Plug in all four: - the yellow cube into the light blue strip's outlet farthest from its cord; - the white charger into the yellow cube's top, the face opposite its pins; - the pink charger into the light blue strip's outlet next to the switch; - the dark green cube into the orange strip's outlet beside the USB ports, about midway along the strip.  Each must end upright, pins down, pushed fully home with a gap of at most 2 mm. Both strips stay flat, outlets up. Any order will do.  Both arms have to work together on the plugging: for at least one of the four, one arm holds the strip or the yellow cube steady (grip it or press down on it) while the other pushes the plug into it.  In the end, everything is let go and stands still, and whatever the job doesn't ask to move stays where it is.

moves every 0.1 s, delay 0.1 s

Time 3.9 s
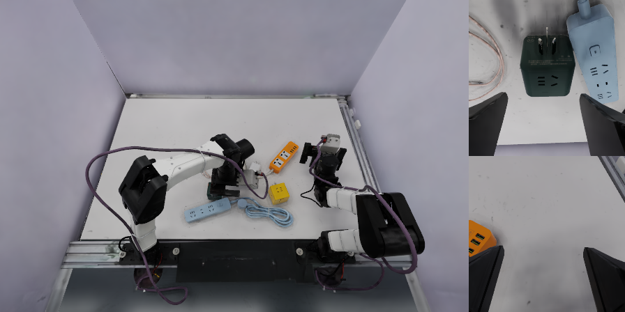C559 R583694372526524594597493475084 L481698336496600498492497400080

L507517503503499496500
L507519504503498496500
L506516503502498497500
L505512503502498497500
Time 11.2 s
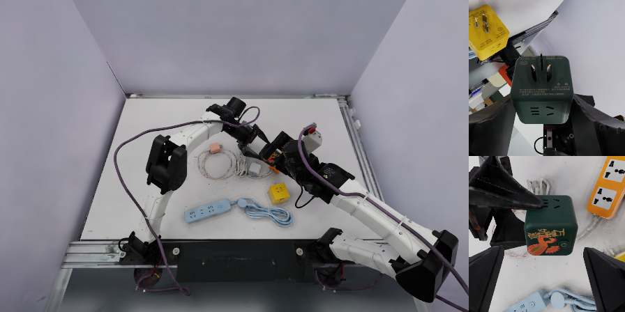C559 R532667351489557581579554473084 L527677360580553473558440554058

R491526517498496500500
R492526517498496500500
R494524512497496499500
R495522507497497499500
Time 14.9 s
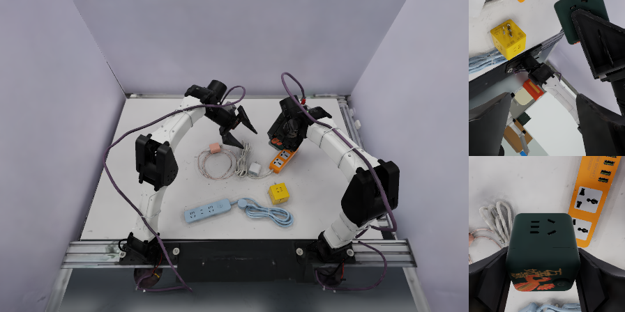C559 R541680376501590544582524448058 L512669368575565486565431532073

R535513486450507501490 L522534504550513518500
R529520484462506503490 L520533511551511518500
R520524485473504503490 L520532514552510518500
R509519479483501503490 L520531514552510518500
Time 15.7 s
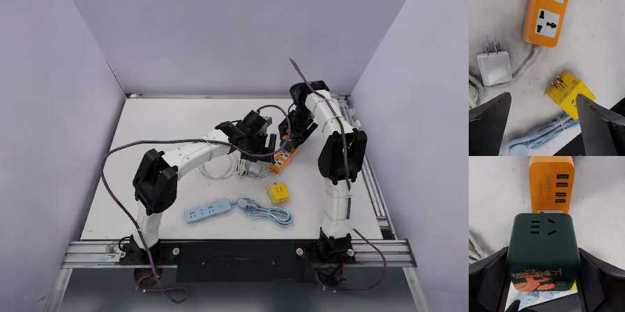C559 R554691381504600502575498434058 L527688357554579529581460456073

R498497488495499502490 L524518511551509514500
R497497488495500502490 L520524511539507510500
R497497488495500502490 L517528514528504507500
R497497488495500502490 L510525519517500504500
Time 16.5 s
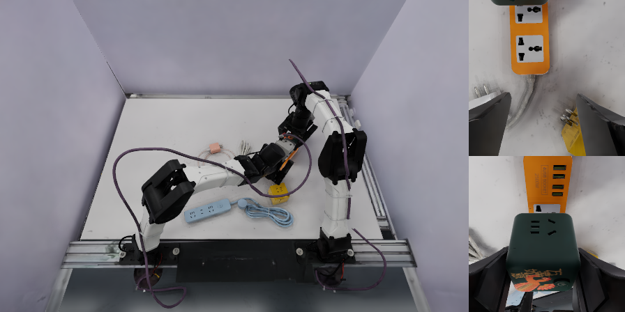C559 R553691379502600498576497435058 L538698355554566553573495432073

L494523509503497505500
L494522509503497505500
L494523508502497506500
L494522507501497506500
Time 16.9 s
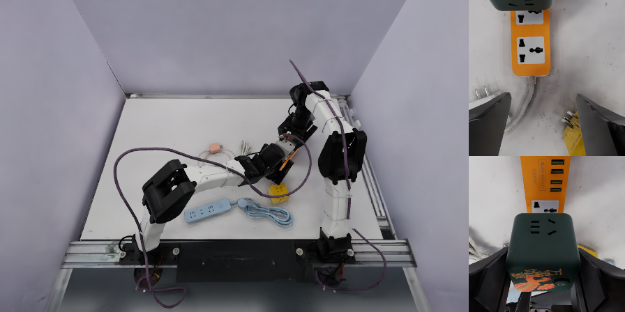C559 R553691378501600497576497435058 L538699356553565554573497432073

L495515504501497504500
L497504503
L499497502
L501494501
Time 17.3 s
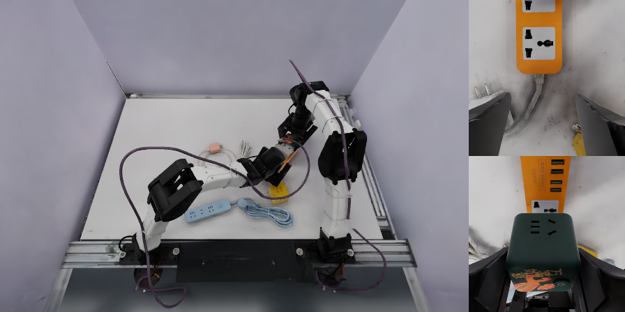C559 R553691378501600497576497435058 L536705357548568556575501434073

L501495500
L501496499
L501496499
L501496499
L501496499
L501496499
L501496499
L501496499
R499500501 L502498505
R498501501 L504499512501501498500
R497502500 L507505516
R497502499 L511510520
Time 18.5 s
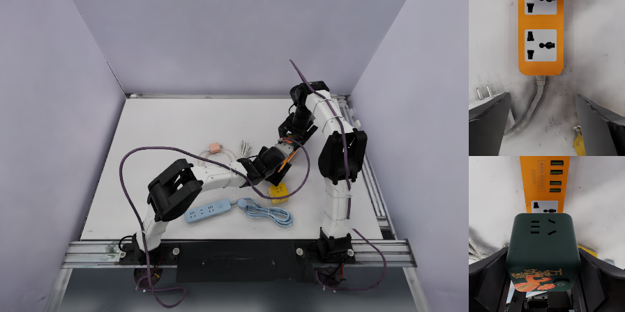C559 R553691378501600497576497435058 L536705358548567557575501434073

R496503498 L516516522
R495504497 L518523520
R495505496 L515522516
R494505495 L511517512
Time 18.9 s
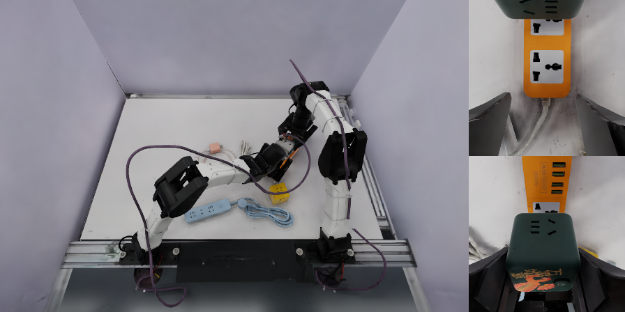C559 R553691379501600497576498435058 L539707363549565558576501435073

R495505494 L508510509500501500492
R494504494 L507505508500501500492
R494503494 L506505507500501500489
R493501494 L504507506500501500494
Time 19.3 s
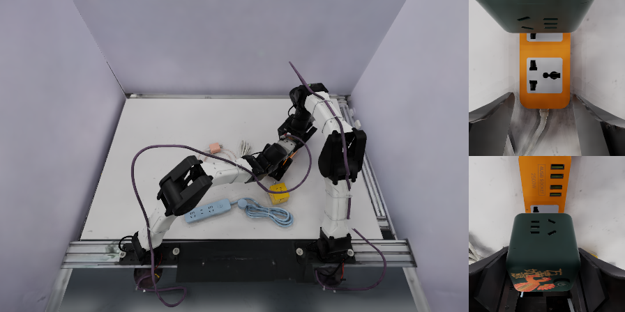C559 R553693378501600496576497435058 L540709364549566557575501434065

R493499495 L502510504499501501460
R494498495 L502511504499501501460
R495497496 L502510504499500501460
R495498496 L500509503499500501460
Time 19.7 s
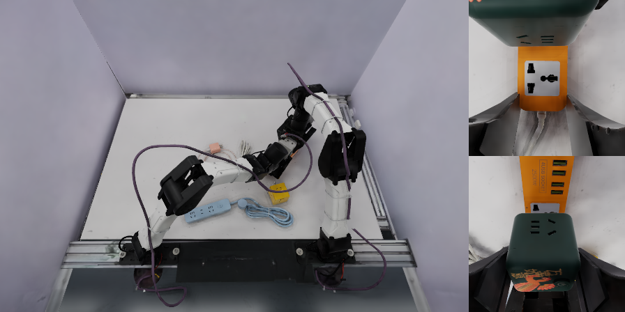C559 R552694378501600496576497435058 L541708365550565558575501434049

R495498495 L498509500499500502460
R496498496 L497509498
R497498497 L496509498
L496509498
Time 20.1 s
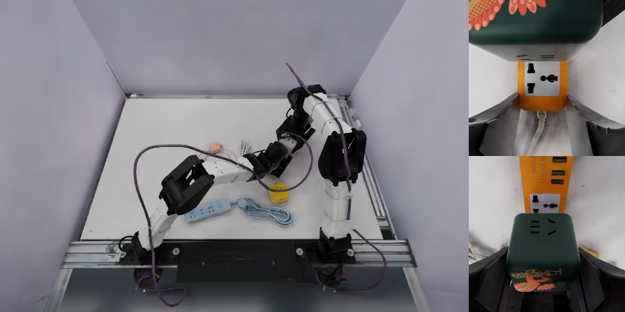C559 R551693377501600497576497435058 L542708366550564558575501434049

L497509498
R501502500 L497509498
L496509498
L496509497
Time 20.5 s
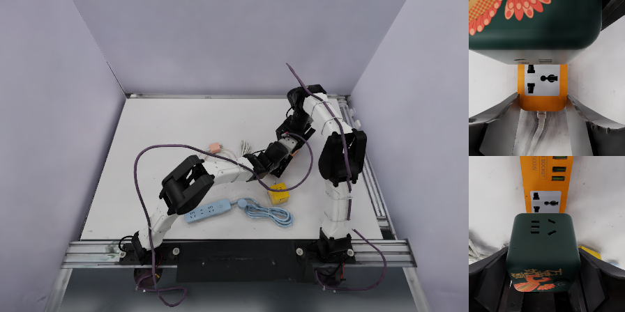C559 R551693376501600497575497434058 L542708366551564558575501434049

L496509497
L496508497
L496508497
L496508497
L496508497
L496508497
R504502505 L496508497
R508503510 L496508497
R507503510 L496508497
R506505510 L496508497
R505508506 L496508497
R504509503 L496508497
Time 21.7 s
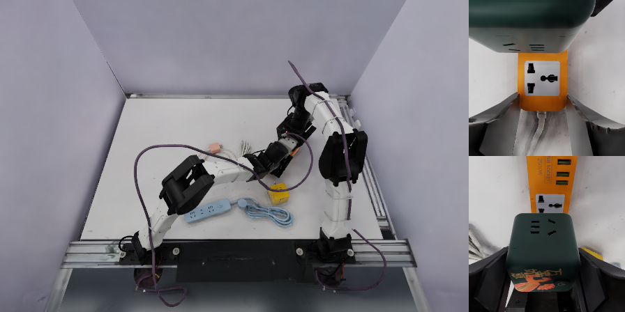C559 R551691378501600500575499434058 L542708366551564558575501434049

R504509503 L496508497
R504508503 L496508497
R504507503 L496508497
R503504502 L496508497
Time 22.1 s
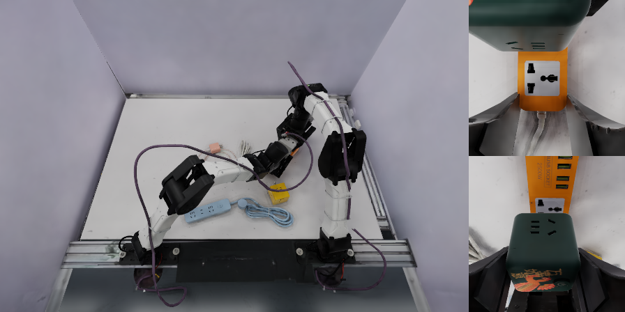C559 R552693379501600498575498434058 L542708366551564558575501434049

L496508497
R500498499 L496508497
R500498499 L496508497
L496508497
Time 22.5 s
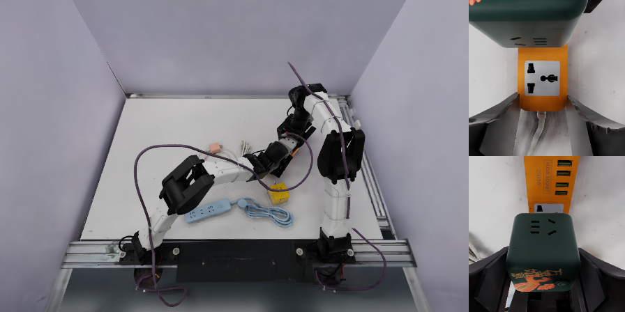C559 R552694379501600497576497435058 L542708366551564558575501434049

L496508497
L496508497
L496508497
R499501500 L496508497
R498503500502500500490 L496508497
R498505499 L496508497
R498506498 L496508497
R498504498 L496508497
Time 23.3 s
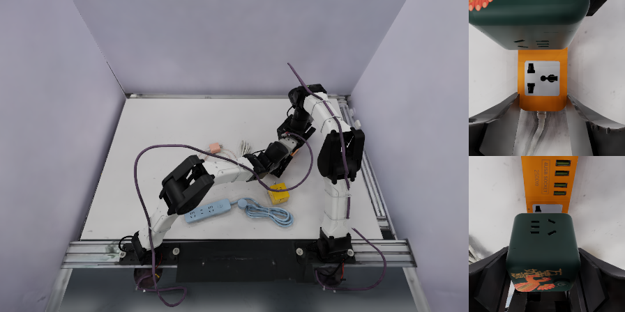C559 R552695379501600497576497435058 L542708366551564558575501434049

R498501500 L496508497
R498501500 L496508497
R498502499 L496508497
R498502498 L496508497
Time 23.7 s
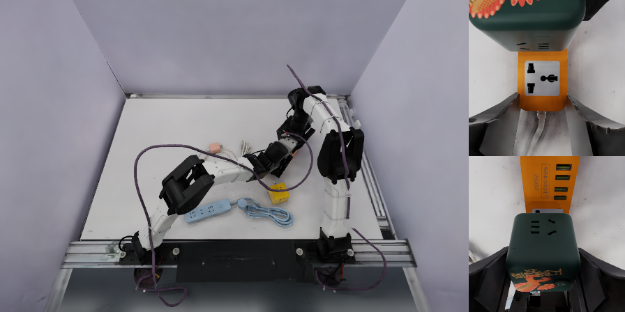C559 R552697379501600496576497435058 L542708366551564558575501434049

R498501498 L496508497
R498502498 L496508497
R498502497501500500490 L496508497
R498501498 L496508497
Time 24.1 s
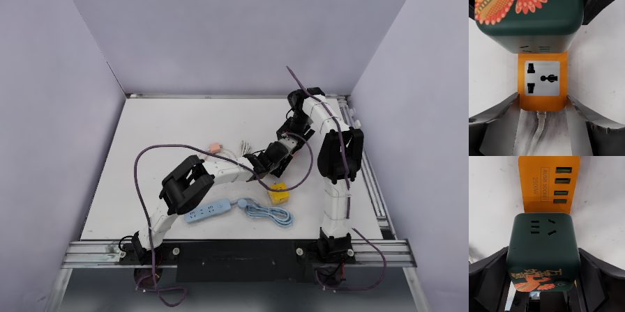C559 R552698379501600496576496435058 L542708366551564558575501434049

R498499498 L496508497
R498499498 L496508497
R498499498 L496508497
R498499498 L496508497
R498498498 L496508497
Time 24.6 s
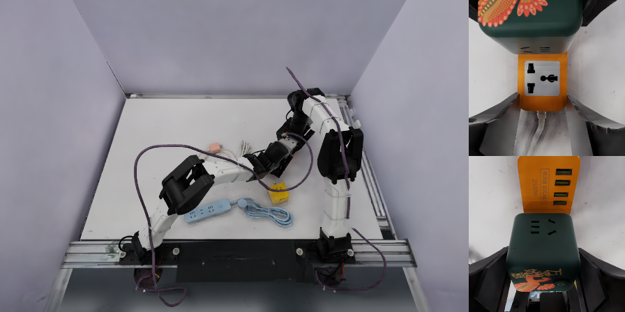C559 R552699379501600496576496435058 L542708366551564558575501434049

R499496498 L496508497
R500496499 L496508497
R500496499 L496508497
R500497500 L496508497
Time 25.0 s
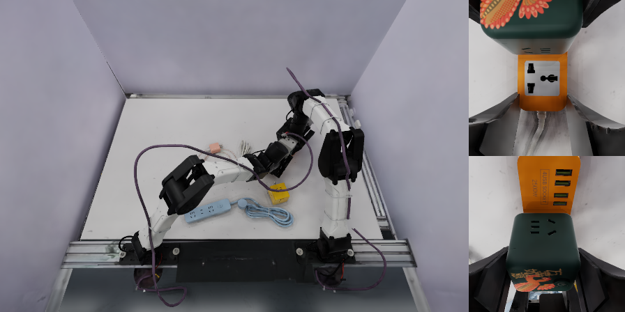C559 R553699379501600497576497435058 L542708366551564558575501434049

R500498500 L496508497
L496508497
L496508497
L496508497
R500502500 L496508497
R500504500 L496508497
R500507500 L496508497
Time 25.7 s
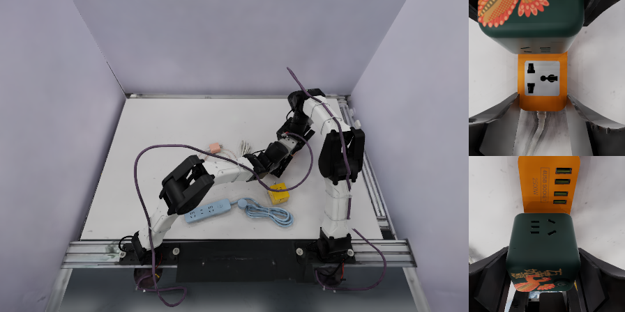C559 R553699379501600498576497435058 L542708366551564558575501434049

R500508499 L496508497
R500508500 L496508497
R500510500 L496508497
R500512500 L496508497
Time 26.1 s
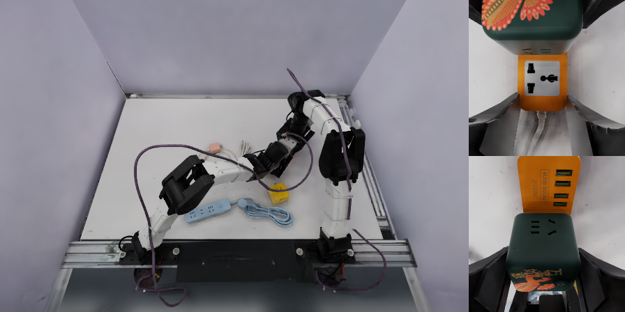C559 R553700379501600498576498435058 L542708366551564558575501434049

R500514499 L496508497
R500516499 L496508497
R500518499 L496508497
R500518499 L496508497
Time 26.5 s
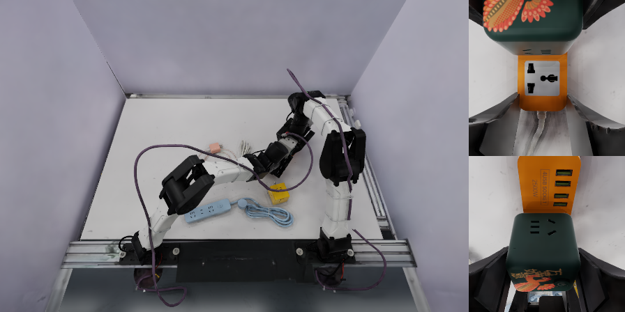C559 R553700379501600499576499435058 L542708366551564558575501434049

R500517499497500499490 L496508497
R500517499497500499490 L496508497
R500517499497500499490 L496508497
R500517499497500499490 L496508497
R500517499497500499490 L496508497
R500517499497500499490 L496508497
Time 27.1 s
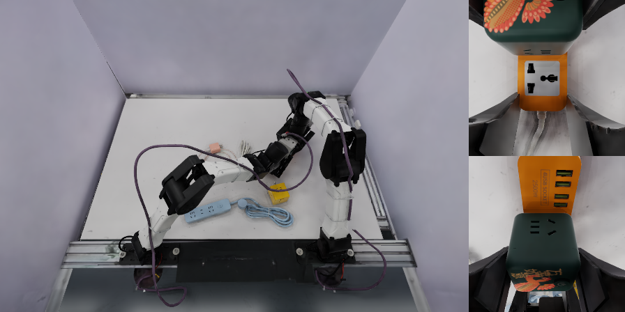C559 R552700379501600500576499435058 L542708366551564558575501434049

R500515499497500499490 L496508497
R501511499497500499490 L496508497498500502490
R501511498497500499490 L496508497498500502490
R501511498497500499490 L496508497
R501511498497500499490 L496508497498500502490
R501511498497500499490 L495508497498499502490
R501511498497500499490 L495508497498499502490
R500511498497500499490 L495508497498499502490
R501511498497500499490 L496508497498500502490
R501511498497500499490 L496508497498500502490
R501511498497500499490 L496508497
R501506497496500499516 L495508497498499502520
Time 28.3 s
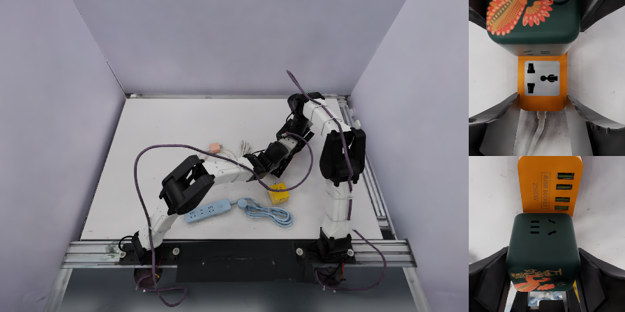C559 R552701379501600500576499435058 L542708367551564558575501434049

R501502497496500499516 L495508498498499502520
R501502497496500499516 L495508497498499502520
R500499500 L498497498
R499494501 L492484491499500501500
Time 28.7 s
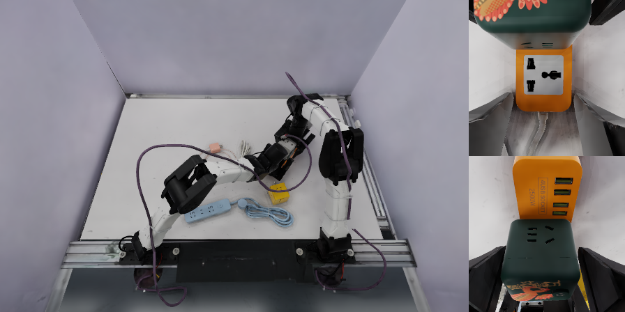C559 R553704378502600498576497435072 L541712366549566557575501434068

R499493502 L485474483498500503500
R499492503 L474455473497503505500
R499492503 L467436465497505506500
R501478496498499500500 L459441487496512509500
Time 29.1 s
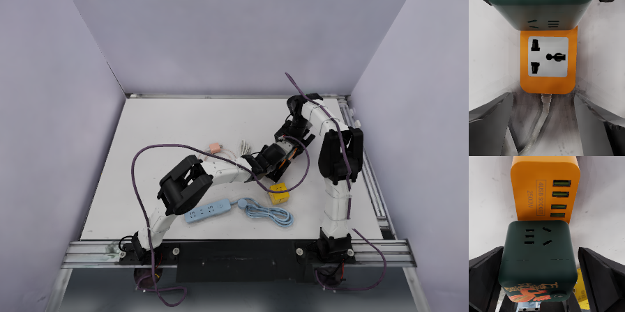C559 R553703378502600497576497435073 L536711362545571554575503434069

R502465488495498499500 L453453510495517512500
R498452488497488499500 L447474531493520512500
R492446489501479498500 L440487544491519513500
R483459489504466497481 L441490540489521509500
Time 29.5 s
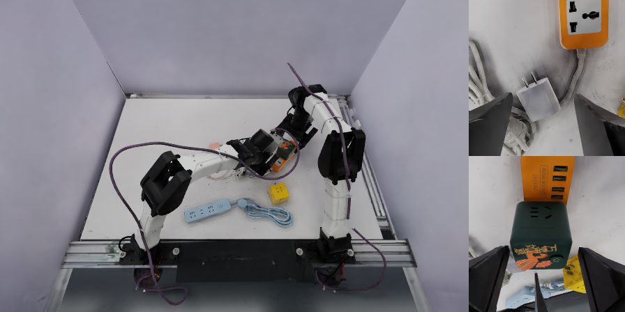C559 R552692379502600499578498437073 L519702366540581543567506426069

R476474487505457496481 L445493532488523506500
R474484484505452495486 L445492523486525502500
R475482486507450495500 L443488520486525498500
R476478488509450496500 L441483520488522493500
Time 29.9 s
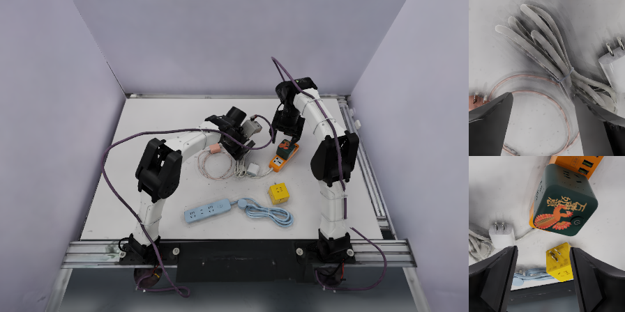C559 R544685376504600503594497465055 L500704378536589527558501419069

R477473489511450497500 L439480518489520490500
R477470490512451498500 L451482516493516488500
R476470490512450498500 L465484516496512488500
R475472491512450498500 L489489510500509490500
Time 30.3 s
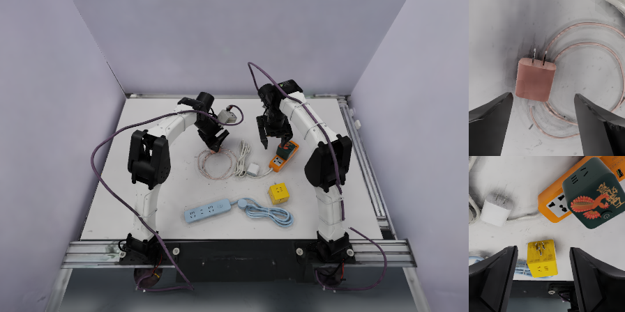C559 R534681371504599510598494517055 L474703388543590509548485414069

R474474491512450498500 L506492507502507493500
R473475491511451498500 L516489502503506494500
R473474491512452498500 L517486502504505495500
R477475493511460500500 L516484503504504495500
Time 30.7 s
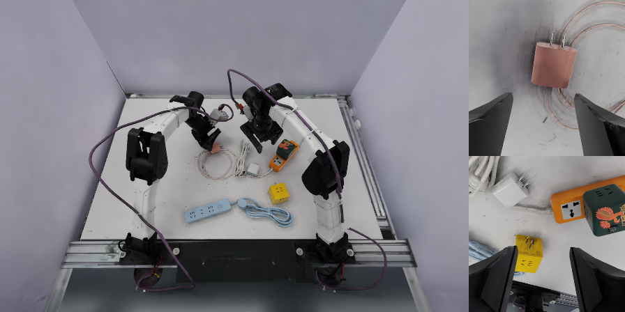C559 R525677367500598517580490559055 L470705389546589505546481413069

R482477495510468501500 L515483503505504495500
R489480498508479502500 L515483504505504495500
R493484500506487503500 L515483504505504495500
R497487501505492503500 L514484504505503495500
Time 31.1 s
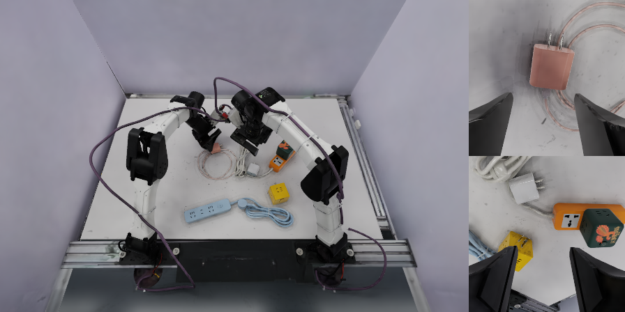C559 R518673364496598521560486579055 L470705389546589504545481413069

R497488502505495503500 L510485504504502496500
R498488502505496504500 L505488504503501498500
R499488502505497504500 L501489505503500499500
R499488502505497504500 L499492503
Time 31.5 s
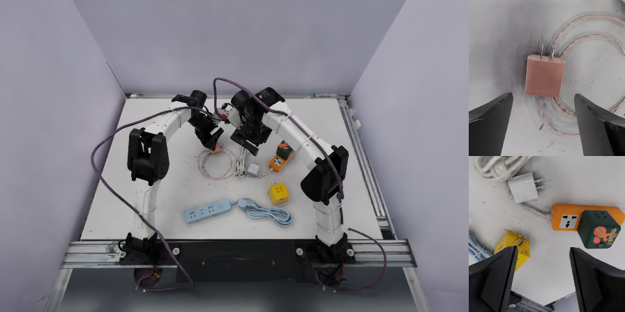C559 R518673364495598521557485581055 L474703390550587505542481411069

R499488502505497504500 L498497500
R499488502504498504500 L498498499
R498491502503499503500 L498498499
R498497501 L498498499
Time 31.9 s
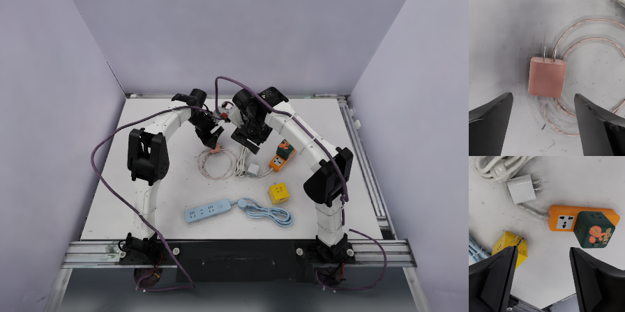C559 R518670364493597525555483581055 L474702390550586506542482411069

R498502501 L498498499
R498503500 L498498499
R499503500 L498499499
R498503500 L498501498
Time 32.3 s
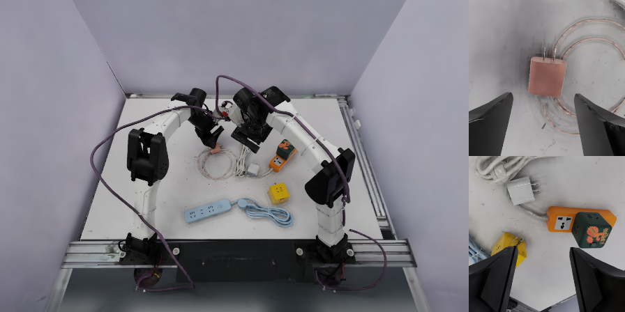C559 R518669365492596526555482581055 L474701390550586507542483411069

R499503500 L498502498
R499503500 L499503498
R499503500 L499503498
R499503500 L499503498
R499503500 L499502499
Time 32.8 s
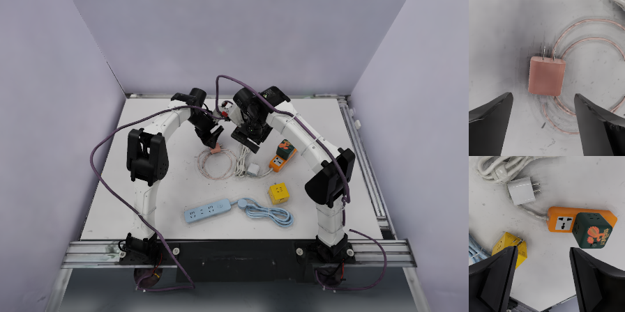C559 R518669365491596526555483582055 L474701390550586507542483411069

R499503500
R500502500
R500502500
R500502501 L501502499500506500500
R500502500 L503503497500511500500
L508508500501512500500
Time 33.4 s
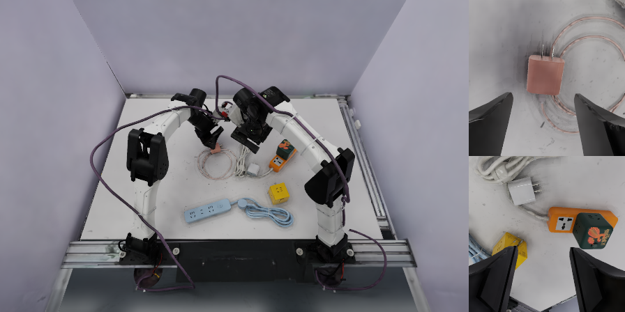C559 R518670365491596526555483582055 L474701389550587505540482410069

L513512505502511499500
L517522506501508498500
L519531505499505498500
L520535504498503498500
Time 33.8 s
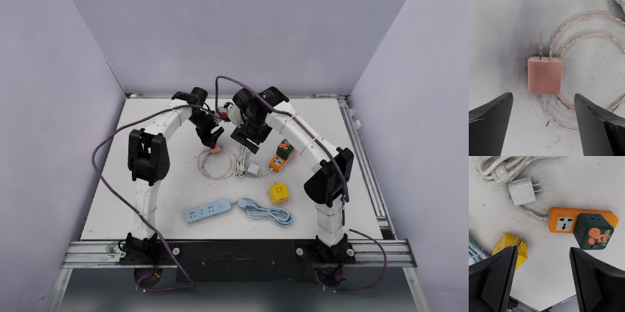C559 R518670365492596525555483582055 L475701390550587504533485407069

L519536504498502498500
L516533501497502499500
L513531499496502499500
L510527498496501499490
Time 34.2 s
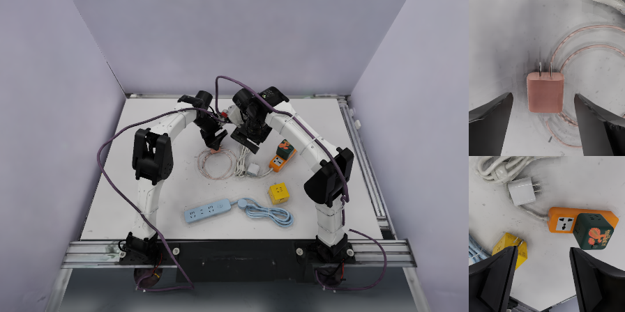C559 R518670365492596525555483582055 L479705390550587504531486406069

L507523498496500499490
L506521498496500499486
L507519499496500499493
L507519499496500499495
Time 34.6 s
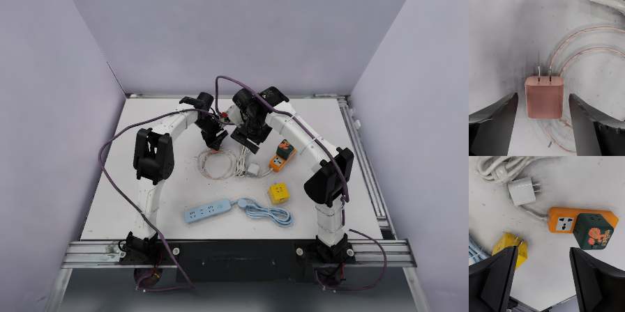C559 R518670365492596525555483582055 L479707390550587503530486406055

L507519499496500499500
L506517499496500499500
L505510500
L503501501500500499460
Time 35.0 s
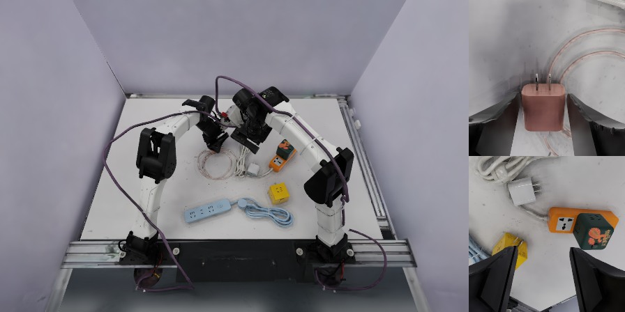C559 R518670365492596525555483582055 L480712389550587500530483406053

L502497502501500499460
L502497502501500499460
L501497502501500499460
L501497501501500499460
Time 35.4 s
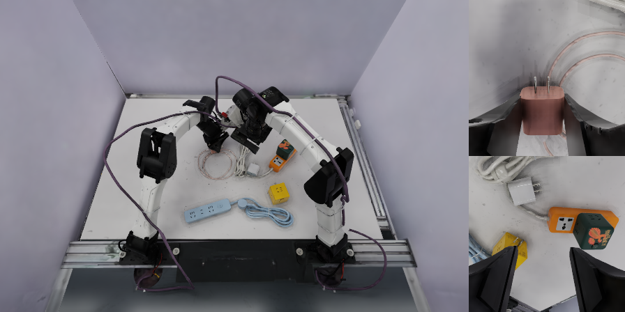C559 R518670365492596525555483582055 L480712390550586500530482406043

L500498501
L500498501
hold
hold
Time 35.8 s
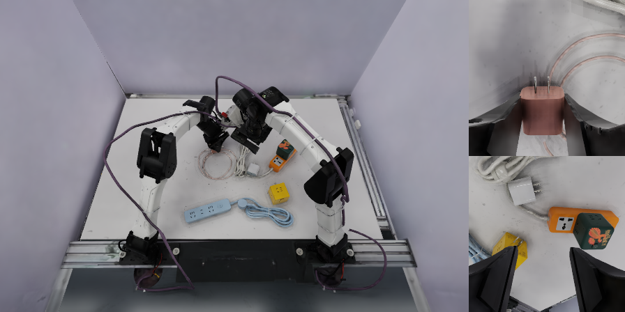C559 R518670365492596525555483582055 L481712390551586500530482406043

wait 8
R494497499504490499500 L498484495497498501490
R488495499509481497500 L497469490493496502490
R478492492513468494500 L497456485488485501490
R471490485517459492500 L498450481484475500490
R467489482518454491500 L496463470478466500490
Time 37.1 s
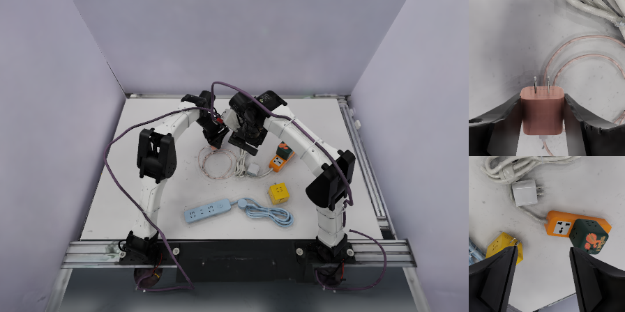C559 R514669362489595528540478589055 L481705390551586500536479409043

R468490483519453491500 L496466466476461499490
R469491485519453491500 L495468465475458499490
R469492486519454491500 L495472464474457499490
R467492485519454491500 L496476465474456498490
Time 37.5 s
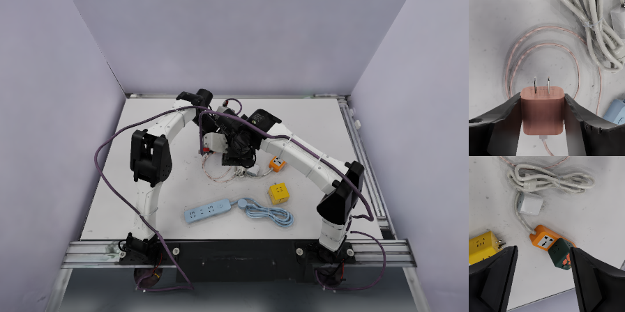C559 R504666352481592534496464593055 L480697380550586498563461433043

R465492484519453491500 L496480466473455498490
R466493482520453491500 L495479468473455498490
R466493481520453491500 L495477472474454498490
R465493481520454492500 L494478472474454499490
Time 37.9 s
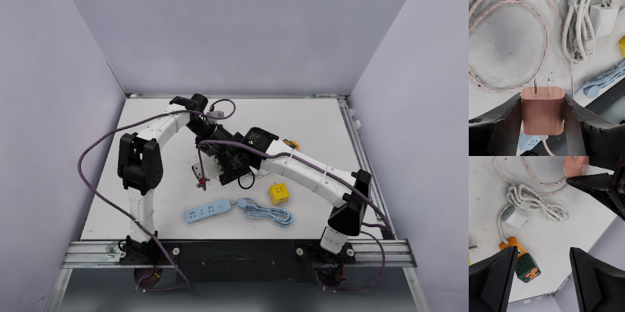C559 R494664344470588536453454575055 L479692368551586496583450475043

R464491481519455493500 L494479471474455499490
R467501489516465495500 L495479470474455499490
R471512496512474496500 L495480470473455499490
R479519502507485497500 L494481470473454499490
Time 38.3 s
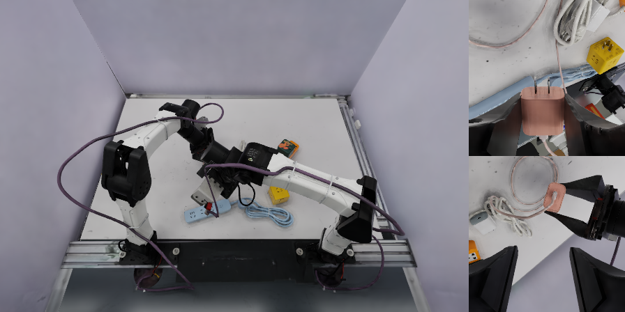C559 R486662337461585535426448544055 L478687358552585496584450523043

R485520504503492498500 L494482471472454499490
R489517504501496499500 L494486476477462499490
R491516504501497499500 L496488480482470499490
R490515504 L498492487488480499490
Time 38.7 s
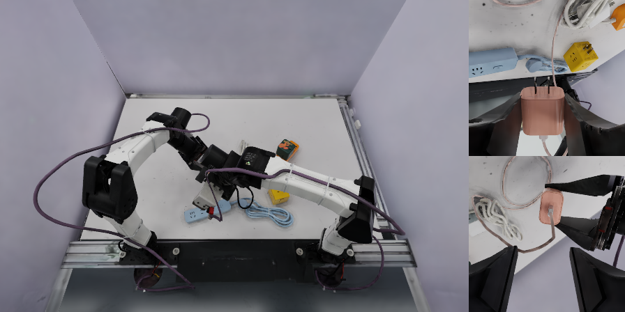C559 R484664337460585535422449537055 L475683349552585497569460560043

R489514504 L499495490492488499490
R489513504 L499497495495493499490
R489513504 L499498497496496499490
R490512503 L499498497497497499490
